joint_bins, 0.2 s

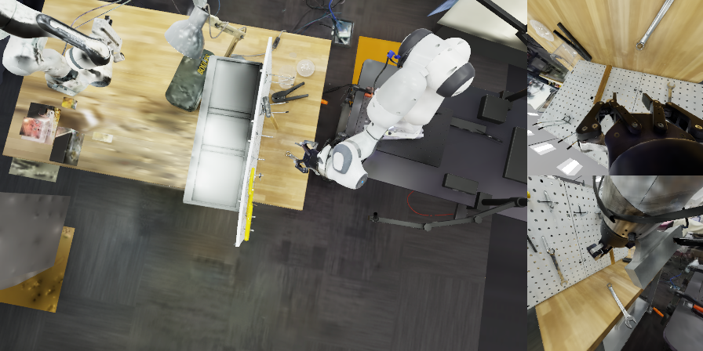R joints -7 14 63 -142 -89 120 115, 409 316 199, 75 -24 -62, 3 94 -33, 61. Camera 461 589 1530, 4 -10 -99, -96 -29 -1

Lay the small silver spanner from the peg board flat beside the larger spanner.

153 151 112 133 90 101 160 180
